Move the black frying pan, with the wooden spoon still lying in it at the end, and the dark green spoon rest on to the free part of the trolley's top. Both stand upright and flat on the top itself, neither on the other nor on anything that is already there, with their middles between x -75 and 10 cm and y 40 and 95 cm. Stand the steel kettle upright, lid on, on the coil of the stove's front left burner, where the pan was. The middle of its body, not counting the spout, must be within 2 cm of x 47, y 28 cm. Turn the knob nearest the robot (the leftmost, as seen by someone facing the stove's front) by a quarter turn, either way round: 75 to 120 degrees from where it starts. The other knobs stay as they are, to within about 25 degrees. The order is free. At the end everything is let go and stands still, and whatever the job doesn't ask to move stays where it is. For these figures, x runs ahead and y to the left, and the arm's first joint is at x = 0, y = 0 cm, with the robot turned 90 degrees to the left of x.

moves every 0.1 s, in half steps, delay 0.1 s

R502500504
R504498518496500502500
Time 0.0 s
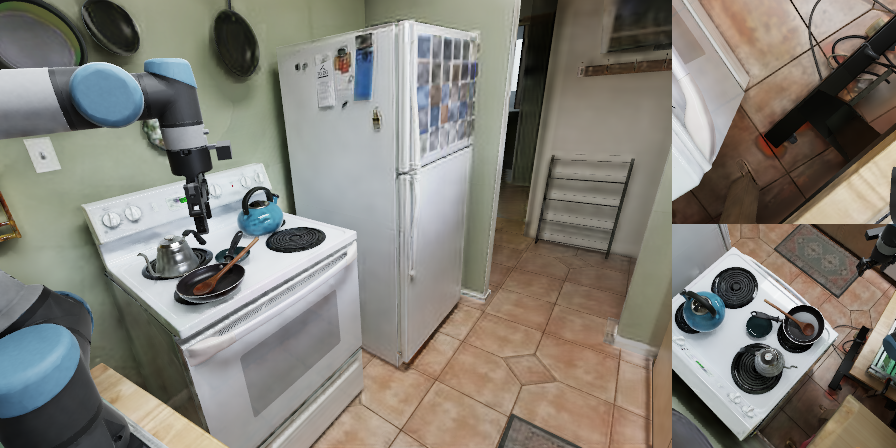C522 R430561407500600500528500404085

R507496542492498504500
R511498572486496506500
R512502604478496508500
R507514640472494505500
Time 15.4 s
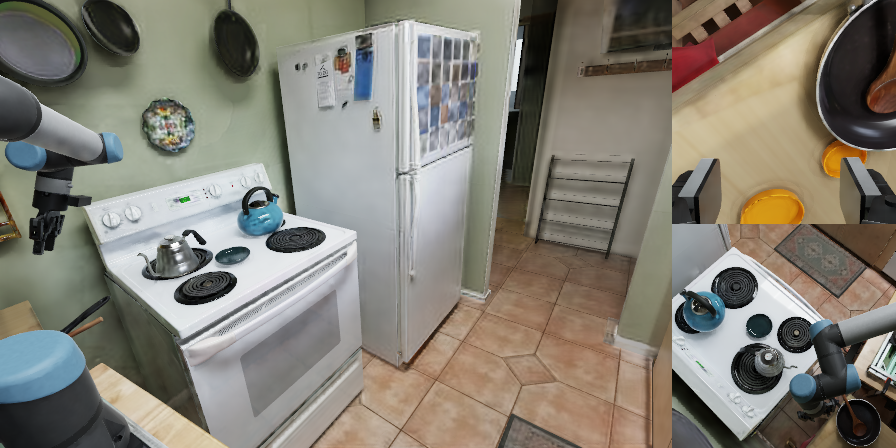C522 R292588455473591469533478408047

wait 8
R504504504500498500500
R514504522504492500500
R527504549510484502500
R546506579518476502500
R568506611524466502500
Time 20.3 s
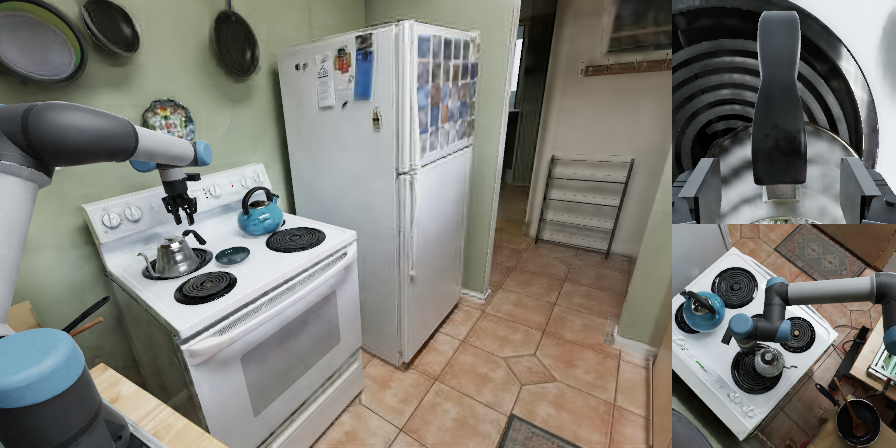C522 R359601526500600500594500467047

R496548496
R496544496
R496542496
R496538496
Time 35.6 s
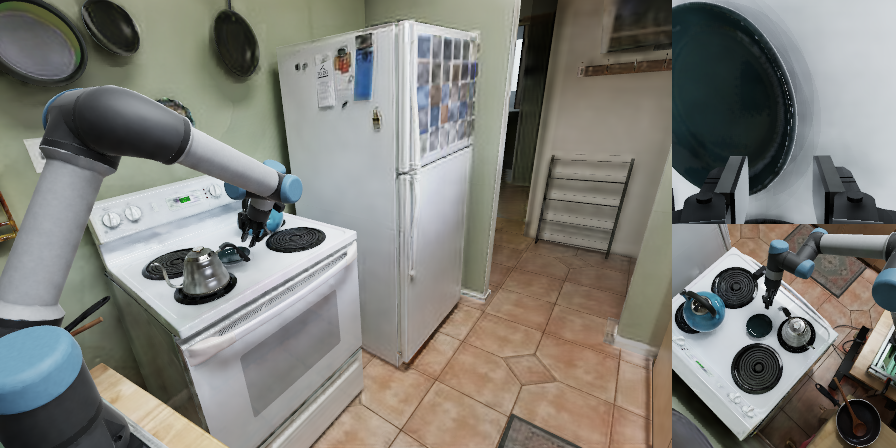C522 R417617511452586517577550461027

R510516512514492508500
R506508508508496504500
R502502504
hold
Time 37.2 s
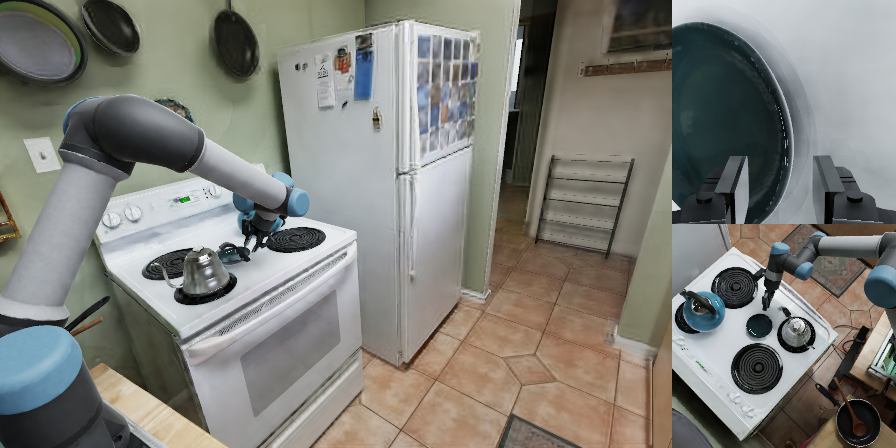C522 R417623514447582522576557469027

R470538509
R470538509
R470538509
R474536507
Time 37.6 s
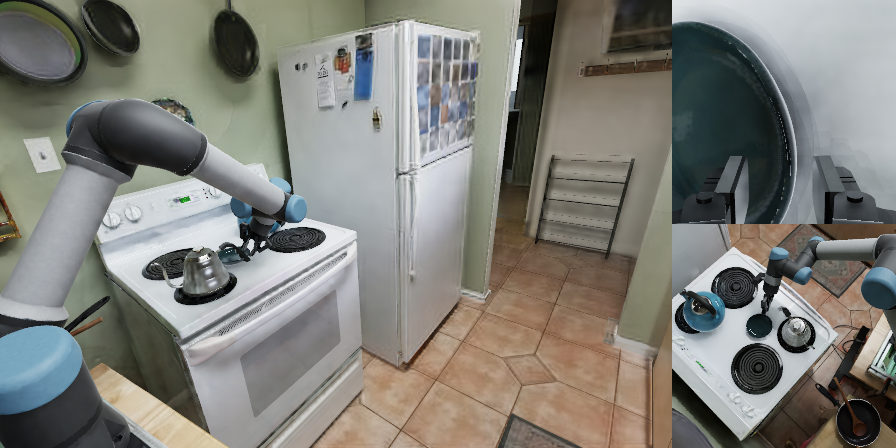C522 R414628516447582522576557469027

R476532508
R478528506
R480524506
R484518504
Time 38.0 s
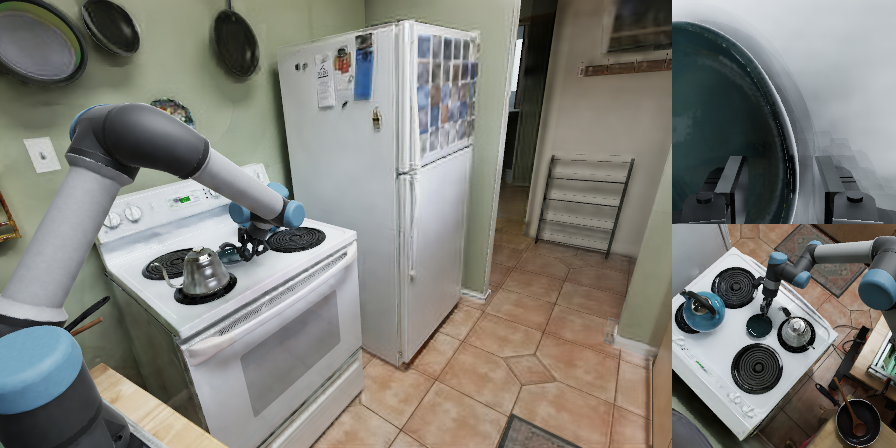C522 R412631516447582522576557469027

R488512502
R492508500498500500490
R494506500498500500490
R494504500498500500473
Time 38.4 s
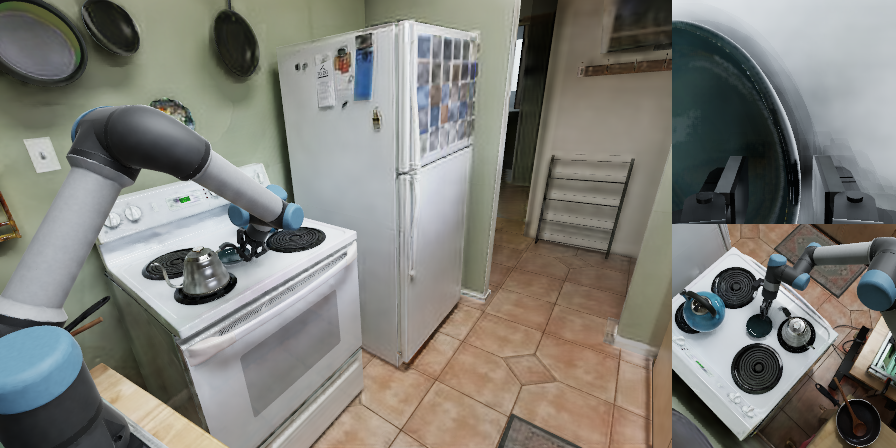C522 R410633517447582522576557469027

R496504500500500500473
R498502500500500500480
R500500500500500500483
R502498500500500500493
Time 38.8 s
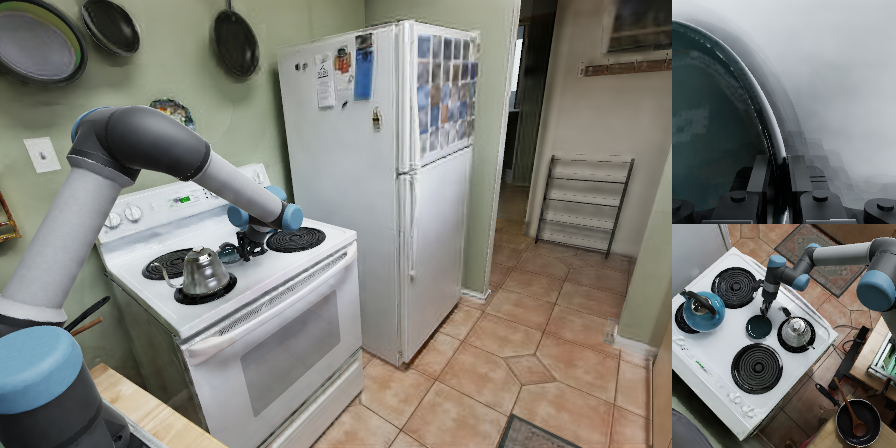C522 R409634517447582522576557469007

R502498500500500500494
R502484500500500500494
R500470500500500500494
R484446498500496500494
R466424497502494500494
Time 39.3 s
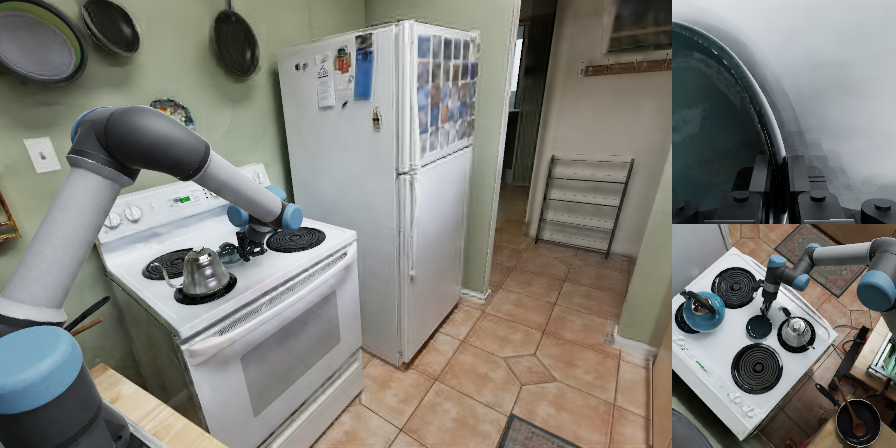C522 R409633517447582521576557469006

R436410495502488500494
R410404492502484500494
R390402490502480500494
R378402486502480500494
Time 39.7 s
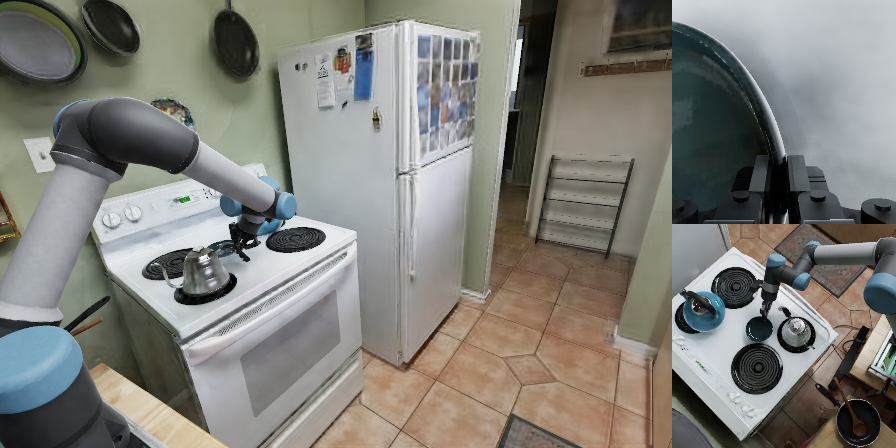C522 R404626516446582519576557471006

R378406486502480500494
R382410486502480500494
R400424488502484500494
R418436490502486500494
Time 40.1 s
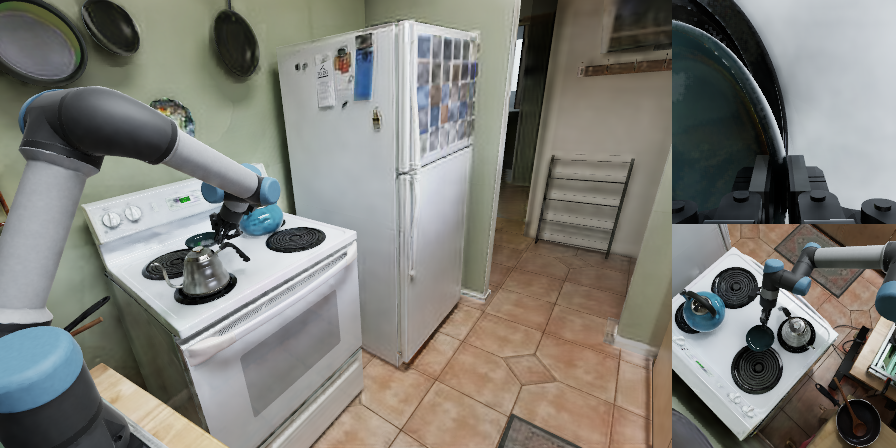C522 R388614514444582514579558478006

R444454495502490500494
R466466497502494500494
R482476500
R492482502
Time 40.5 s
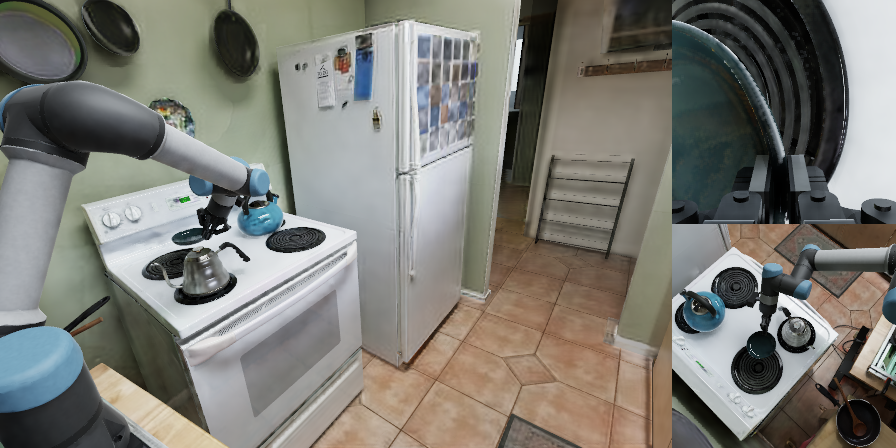C522 R380609513444582512580558482006

R496486504
R498486504
R500488504
R500492502
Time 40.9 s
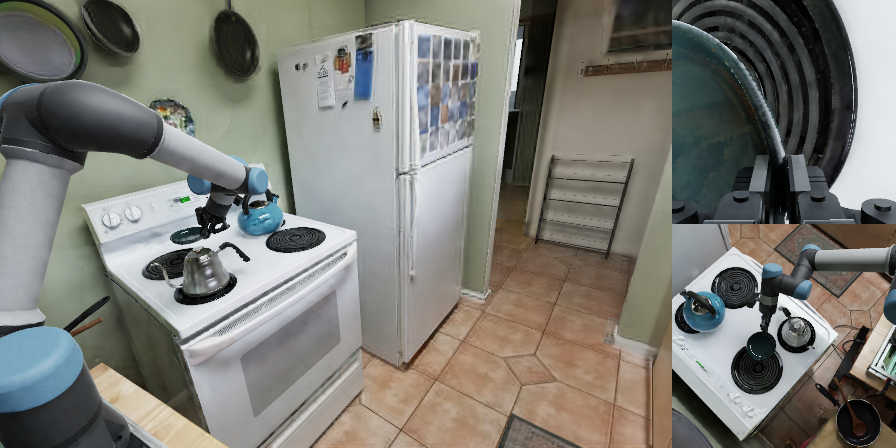C522 R380608513444582512580558482006

R500494502
hold
hold
hold
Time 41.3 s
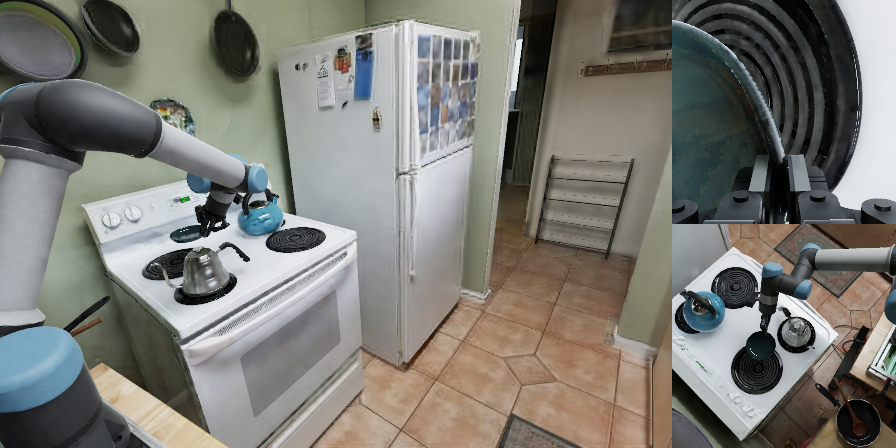C522 R380607513444582512580558483006

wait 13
R480508496500496498494
R422522486500488498494
R335544467500474498494
R239568435500460498494
R269562439500464498494
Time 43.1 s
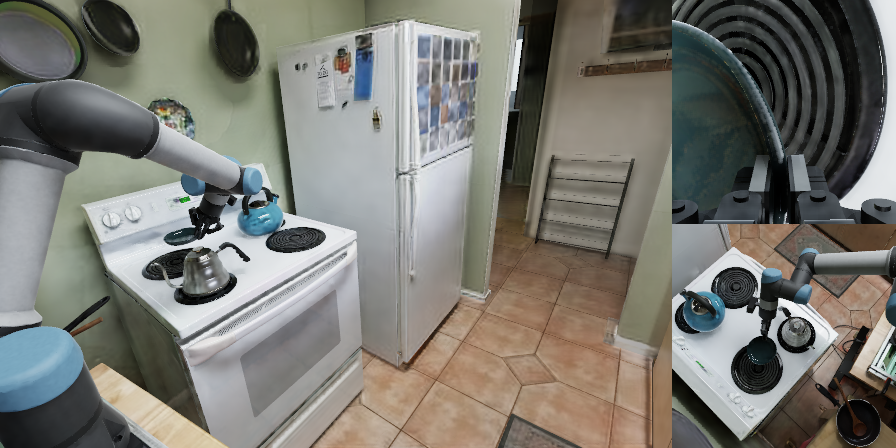C522 R371609512444582510581557486006

R208576400500454498494
R280558418500466498494
R224574371500454498494
R288558394500466500494
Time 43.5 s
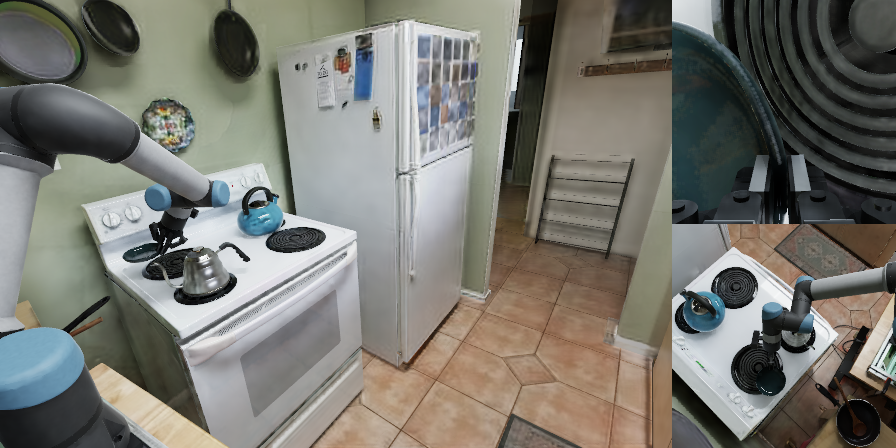C522 R339617503444583500583556500006

R237572341500454498494
R298556372500464500494
R259568319500454498494
R321552356500466498494
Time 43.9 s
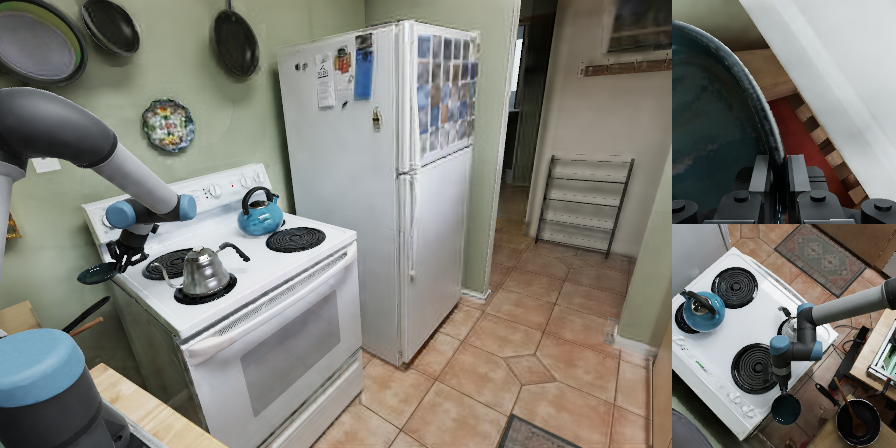C522 R311625487445583490582556514006

R296562312500458498494
R351546353500468498494
R339552323500464500494
R352548319500464500494
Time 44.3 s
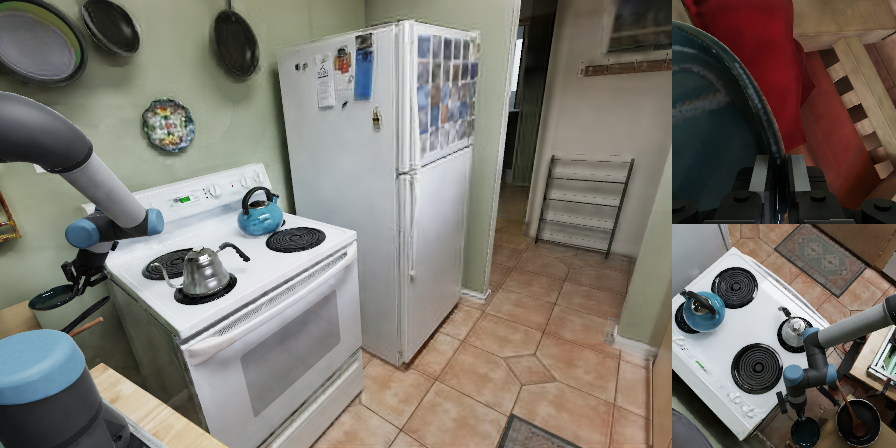C522 R288632468448583482579555527006

R375542340500470500494
R412530380500478500494
R447518425500486500494
R473510459500492500494
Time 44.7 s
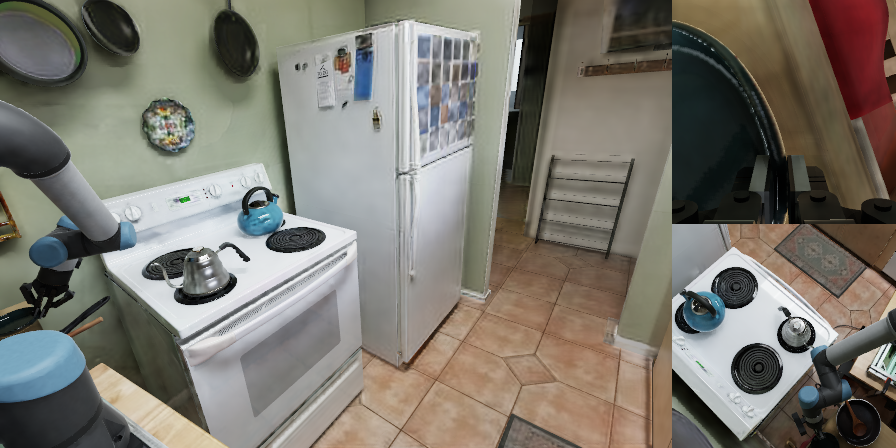C522 R272637449450583475575555537006

R488506480
R496502490
R498502496
hold
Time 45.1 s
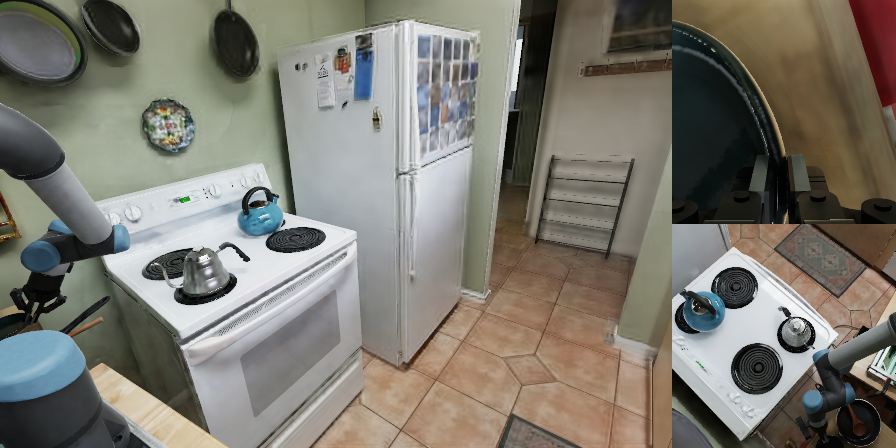C522 R270638445451583474574555539006

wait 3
R502508500
R502516500
R502524500
R500528500
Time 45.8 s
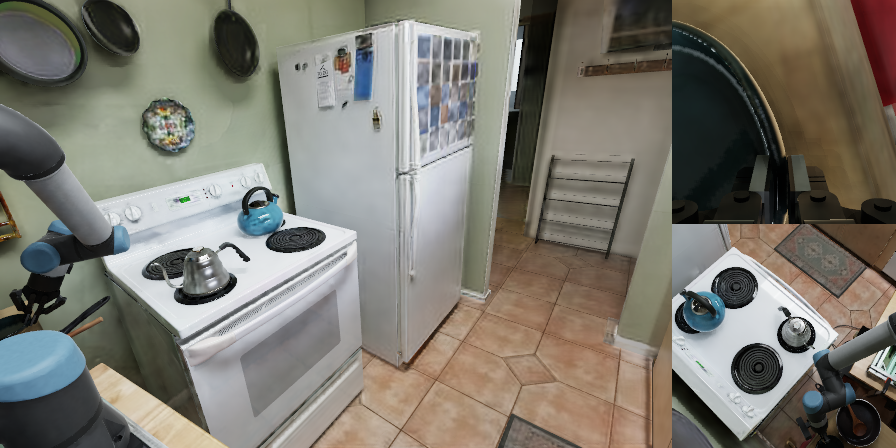C522 R270638445451583474574555539006

R500526502
R500524502
R500520502
R500518502
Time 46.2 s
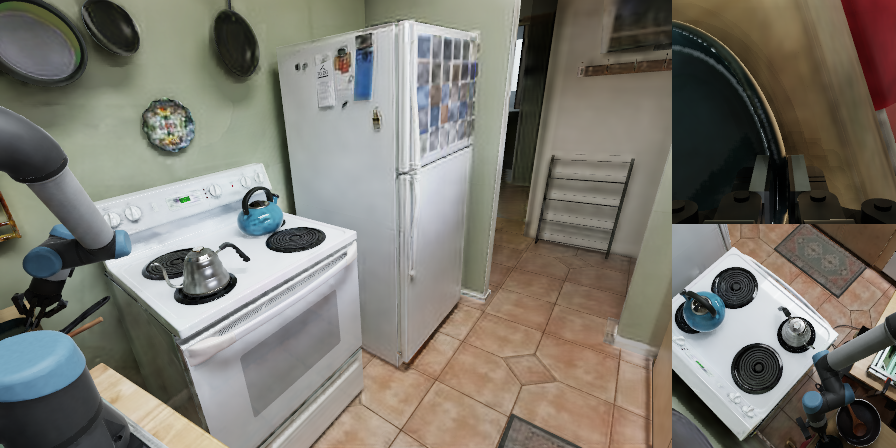C522 R270642445451583474574555539006

R502514500
R502508500
R500506500500502500515
R500502502500502500515
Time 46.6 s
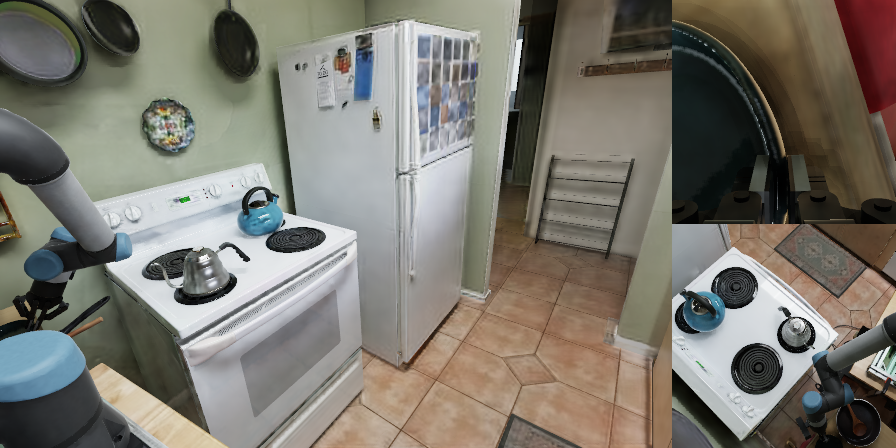C522 R270644445451583474574555539006

R500502502500502500515
R500500502500500500515
R508488504500500500509
R516474508
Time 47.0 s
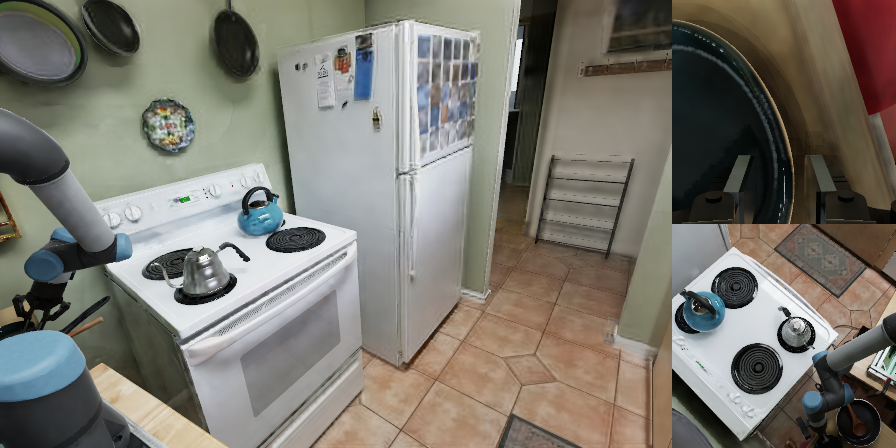C522 R270644445451583474574555539021

R532446517500500500505
R548420525500500500505
R559398531500500500515
R565386535500500500515
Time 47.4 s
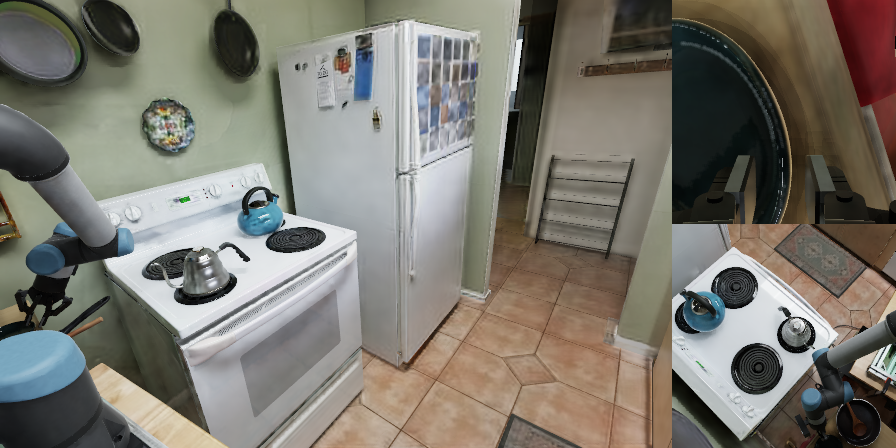C522 R273639447451583474574555539023

R559394533500500500516
R551408531502500500514
R536434523502500500507
R524456516
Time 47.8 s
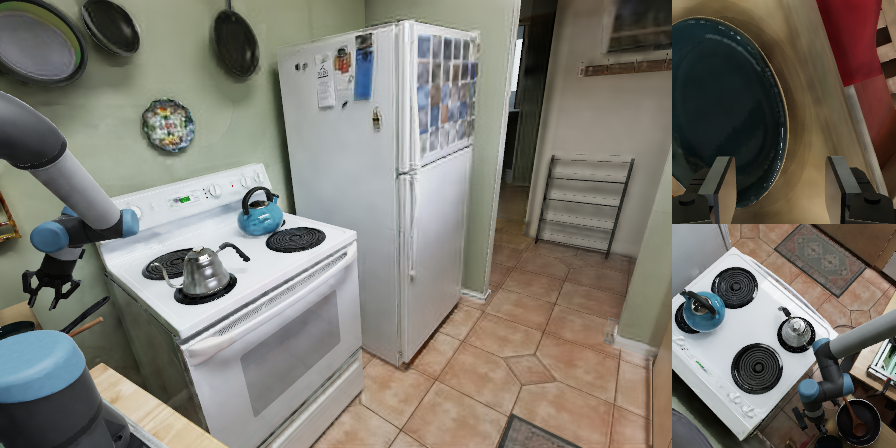C522 R280628450451583473574556538038

R512472510
R506482508
R504486506
R502490506
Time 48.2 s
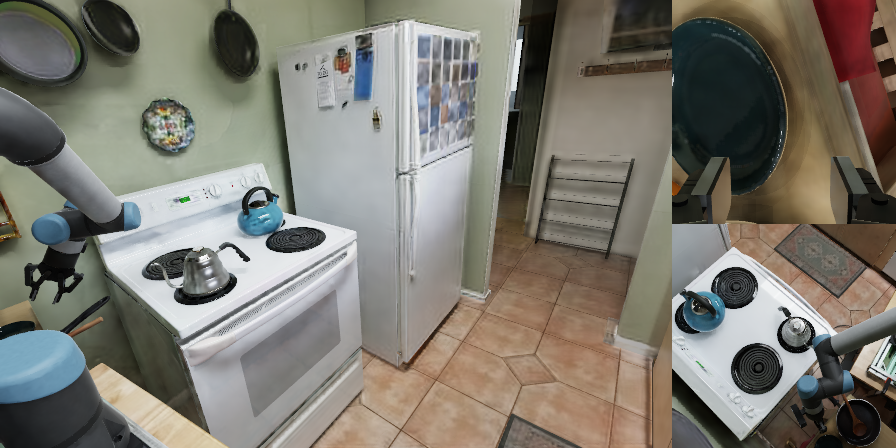C522 R282624451451583474574555539040

R502494504
hold
hold
hold
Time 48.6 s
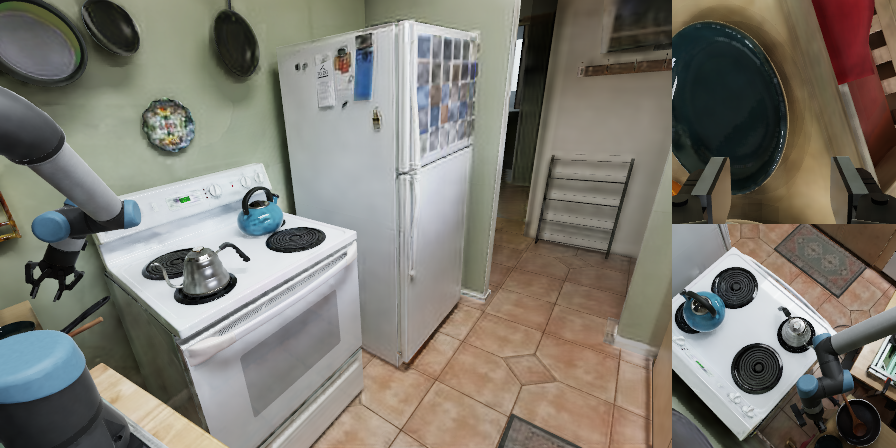C522 R282623452451583474574555539040

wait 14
R498498504
R500498518506502504500
R499494542514502506500
R501488572526504513500
R506482600536506517500
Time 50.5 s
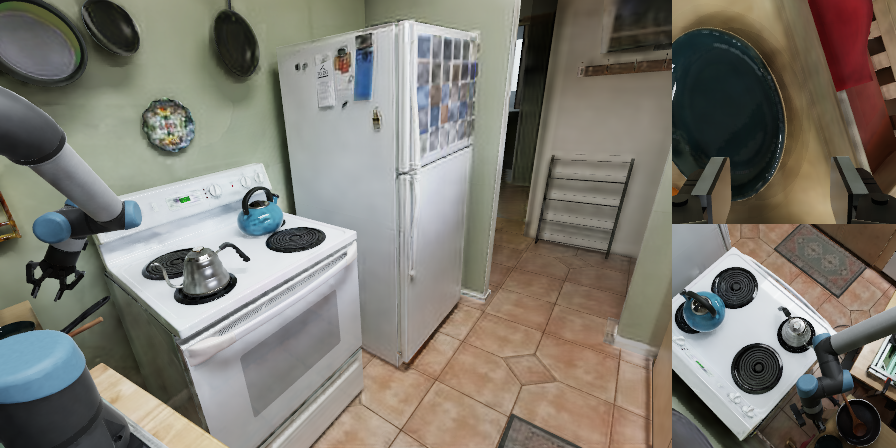C522 R282623454450583476573555540040

R512474626546506521500
R517464646556508523500
R525452663564508525500
R535440671570508525500
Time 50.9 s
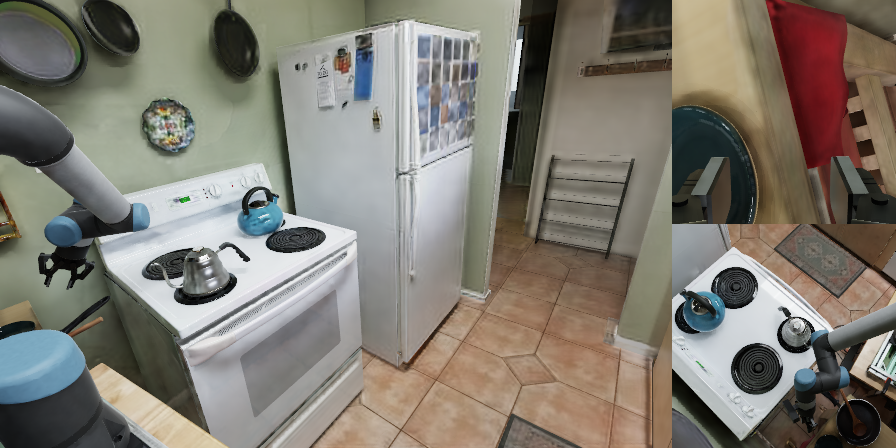C522 R283620467443582492570553547040

R545428673576508525500
R555416669580508524500
R563406661582508522500
R569398649584506520500
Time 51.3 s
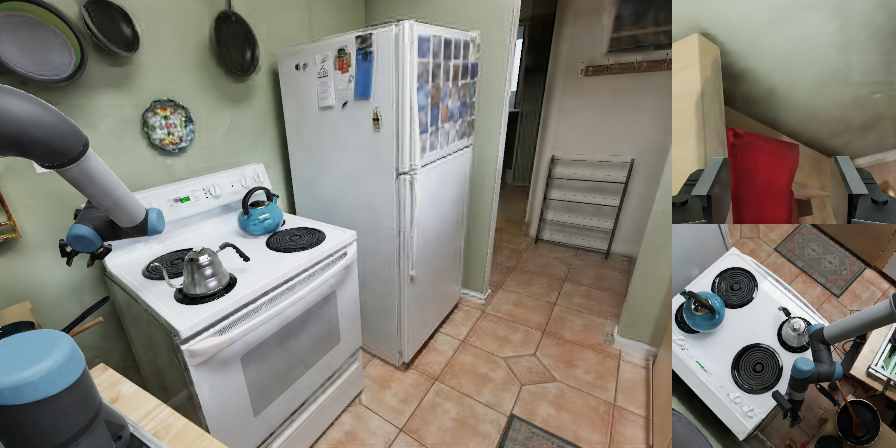C522 R287613488435574518567544560040

R575394633584506518500
R578392616582504516500
R578396596578504512500
R575402577572504509500
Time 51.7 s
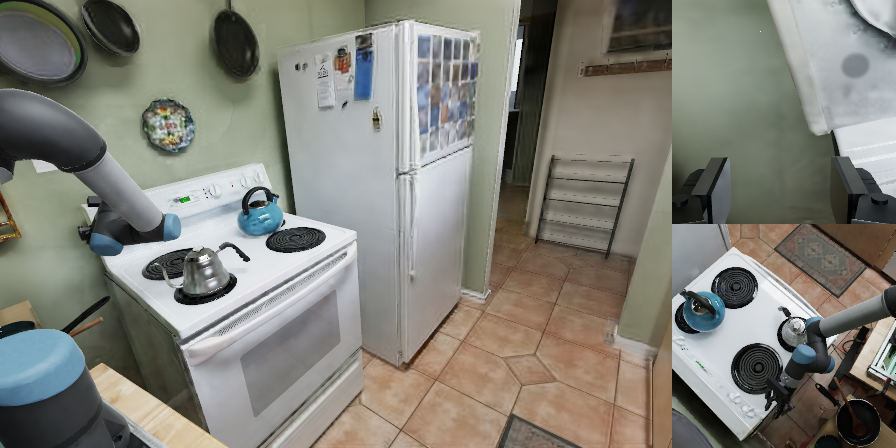C522 R295601504430558542566527571040

R571412561566504505500
R561424547556502503500
R551438533546502503500
R538454523534502501500
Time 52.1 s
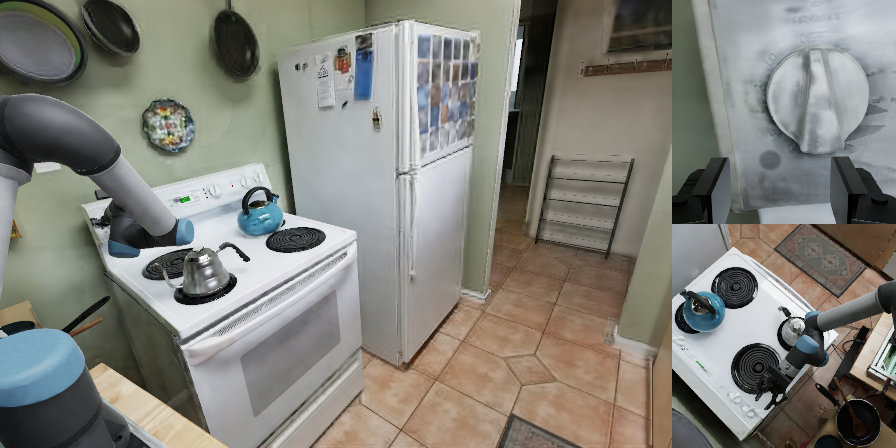C522 R303590512429542557566509575040

R526468515522502500500
R516480510514500500500
R510488506508500500500
R508492506
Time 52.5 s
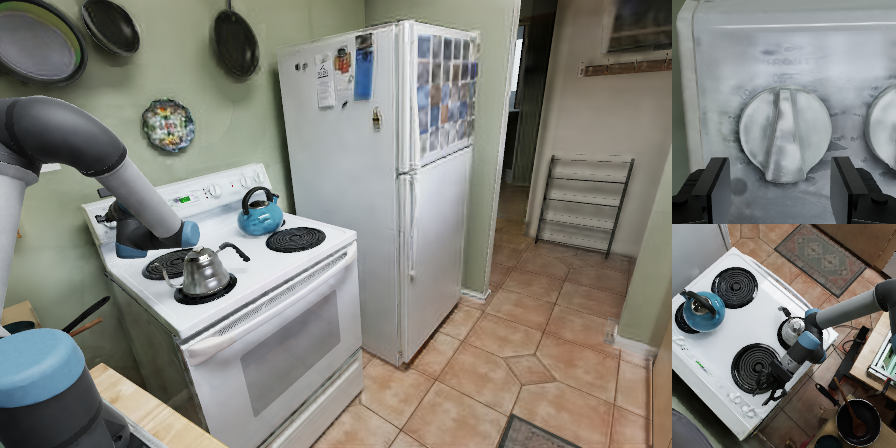C522 R307586514430535562566501575040

R506494504
R504496504
R504496504
R502498504
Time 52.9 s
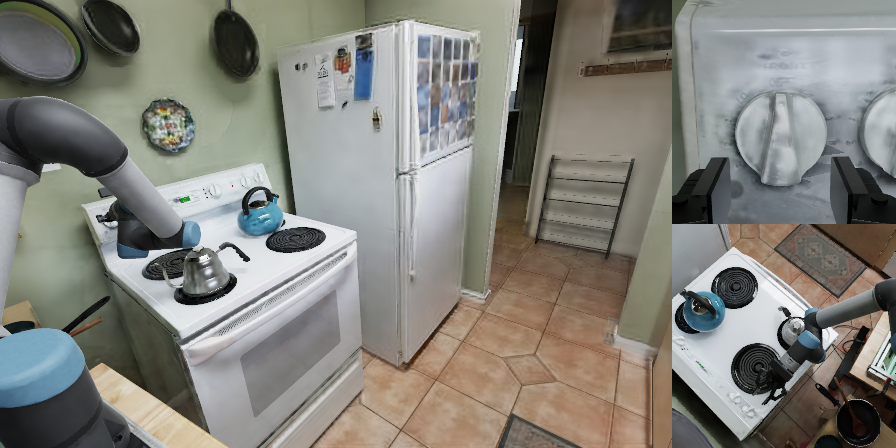C522 R307586514429534562566501575040

hold
hold
hold
hold
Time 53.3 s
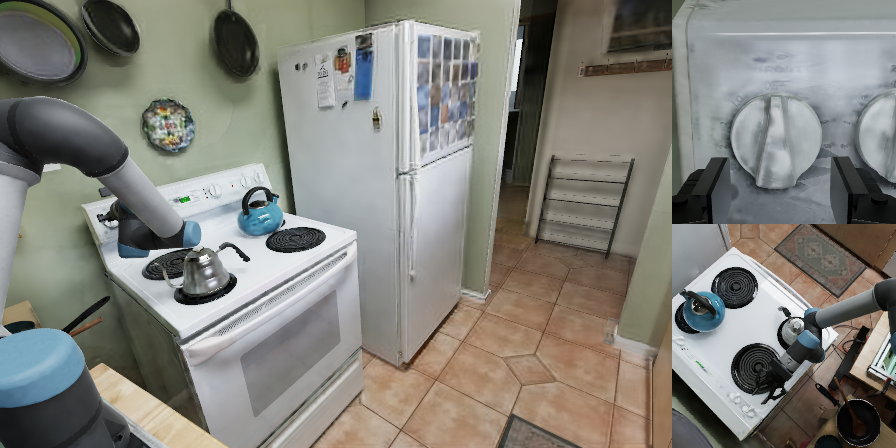C522 R308586514430534562566500575040

hold
R494504504
R486508508
R480512514
R474516515
R470516519
R468516519
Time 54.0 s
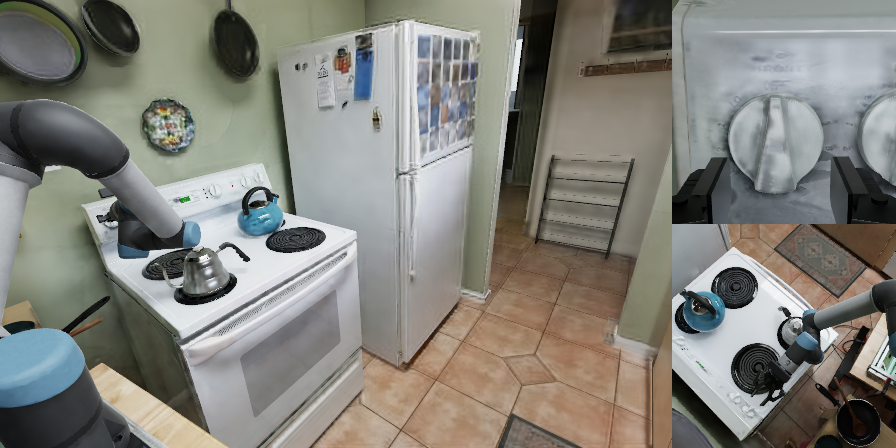C522 R306587516430534562566500575040

R468516521
R468516523
R468514523
R470514523
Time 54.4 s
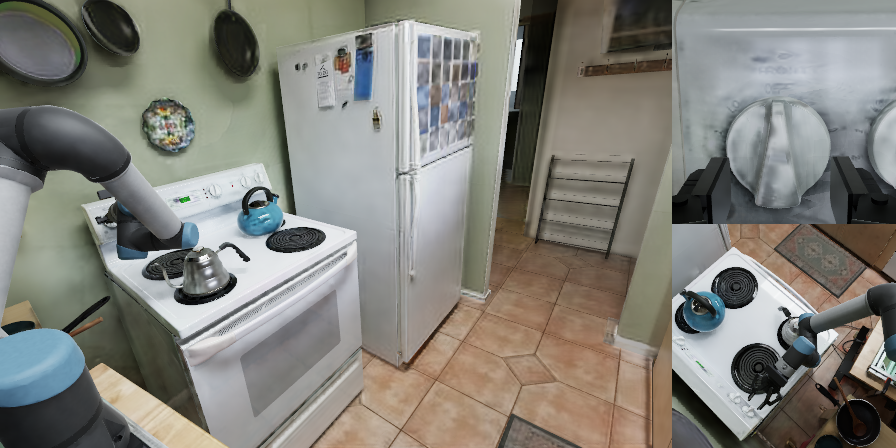C522 R303588518430534562566500575040

R476510518500500500482
R484508512498500500482
R490504506498500500482
R494504502
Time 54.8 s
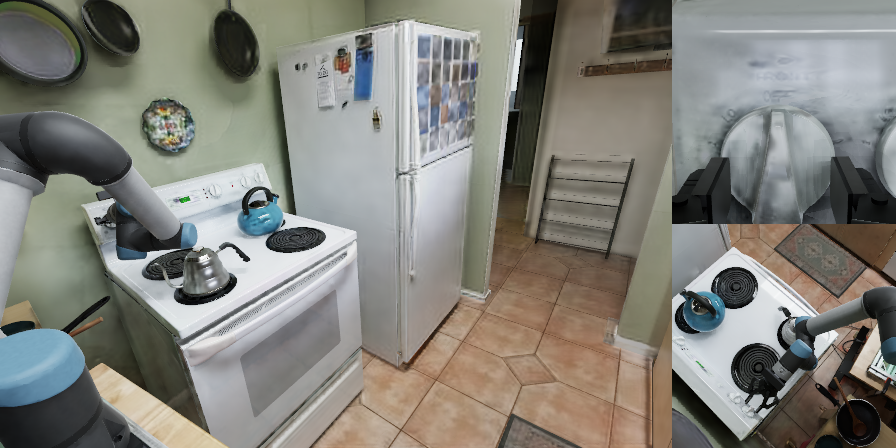C522 R300590521430534562566500575035

R496502500486508512491
R496502500471514525500
R496502498445526547500
R498500498425536567500
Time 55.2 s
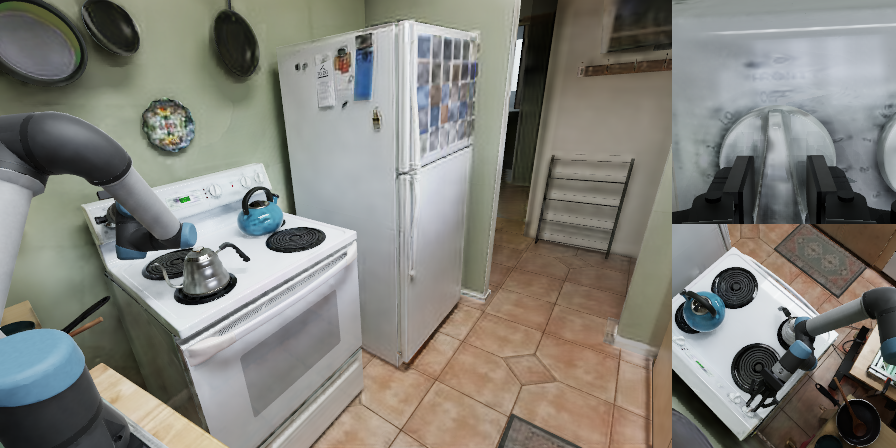C522 R299590521430534562567504574022

R498500498402548586500
R498500498386556600500
R498500498376560610500
R498500498372562616500
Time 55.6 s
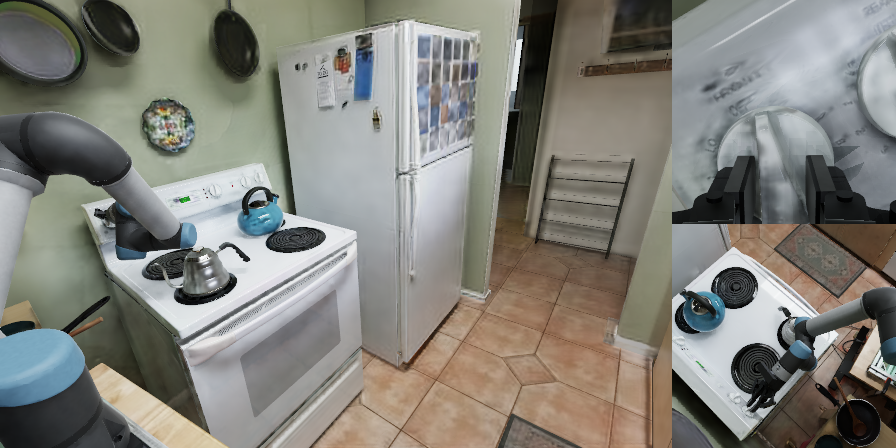C522 R299590521430534562571546554022

R498498498370564615500
R498498498370564617500
R498498498380558606500
R498500498392552596500
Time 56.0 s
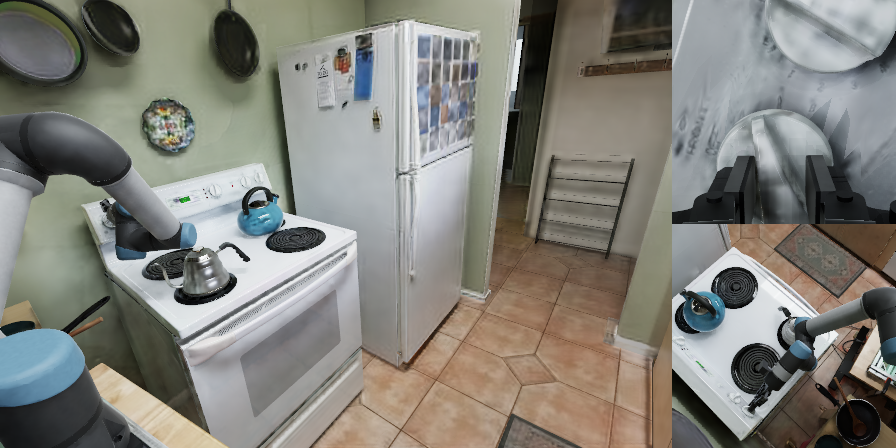C522 R299590521430534562542591498022

R498500498414542576500
R498500498437530555500
R500498498461518535519
R500498498478510520519
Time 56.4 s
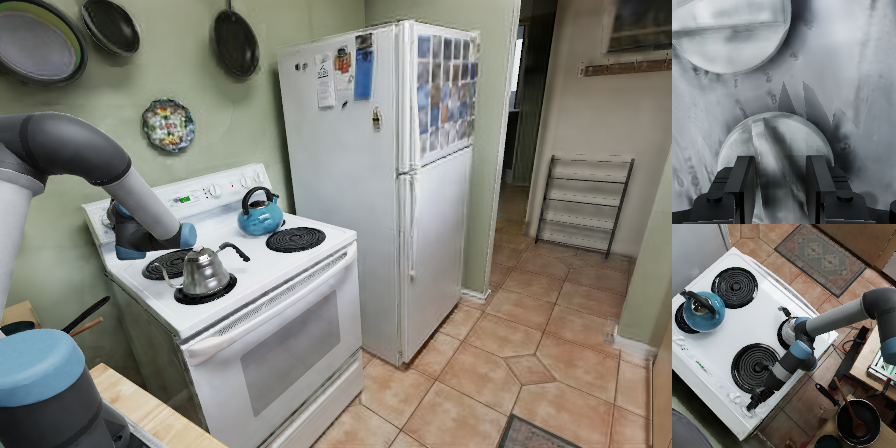C522 R299590521430534562509591459022

R500498498490506510519
R500498498494502506519
R510490490498502502509
R518482482
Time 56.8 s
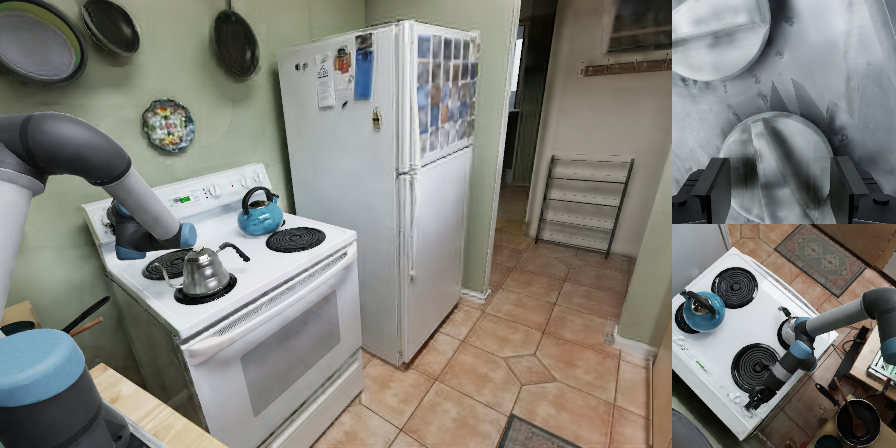C522 R299590521430534562499587451040

R539462465500500500515
R557442449500500500515
R571428435500500500536
R579420428500500500536
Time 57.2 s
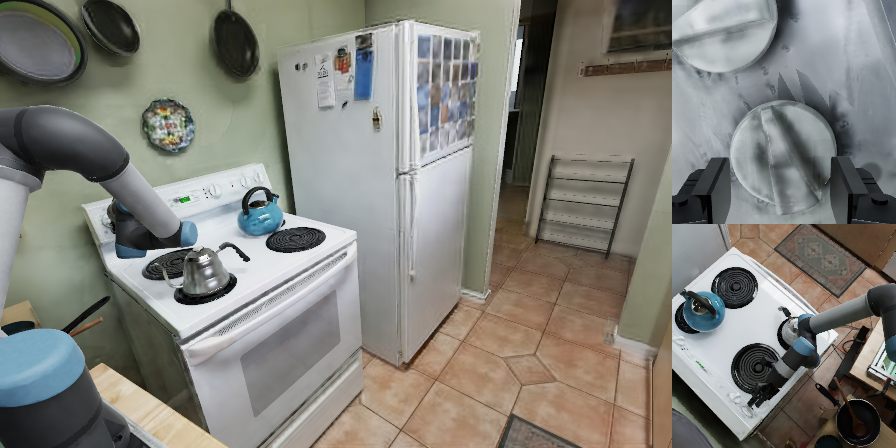C522 R302588519430535562499587450040

R573428433500500500536
R563436443502500500530
R543456459502500500520
R527470475502500500509
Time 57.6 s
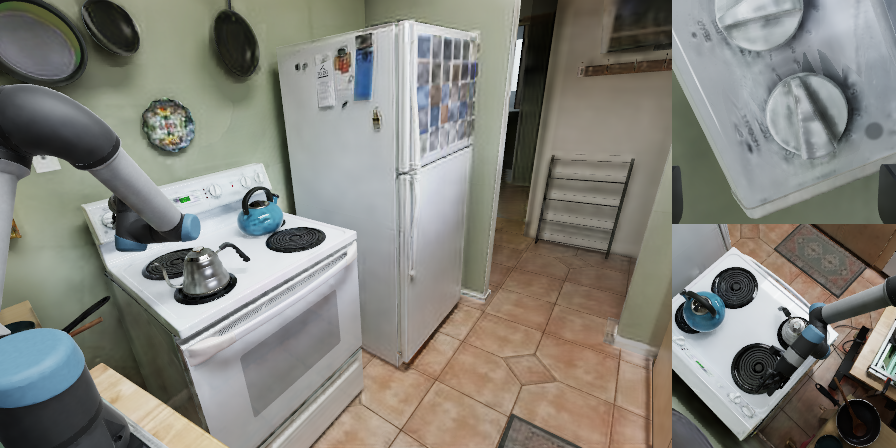C522 R311579510430534562499587450079

R514482484
R508490492
R504494494
R504496496
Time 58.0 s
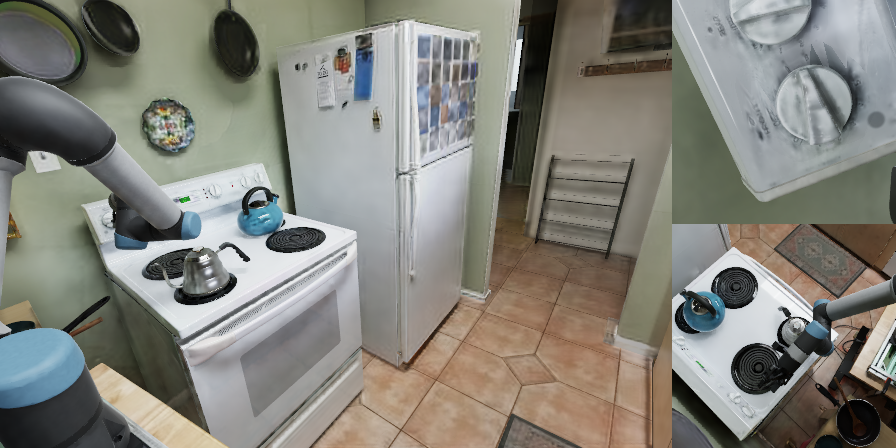C522 R314576508430534562498587451085

R502496496
hold
hold
hold
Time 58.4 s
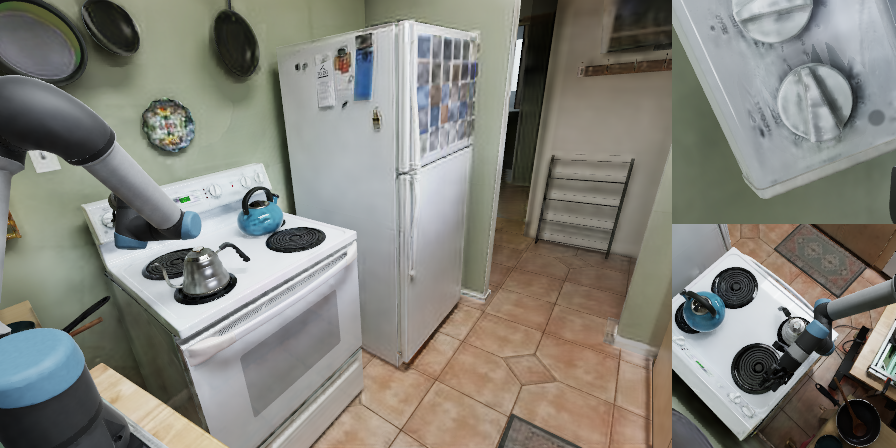C522 R314576508430534562499587451085

hold
hold
hold
hold
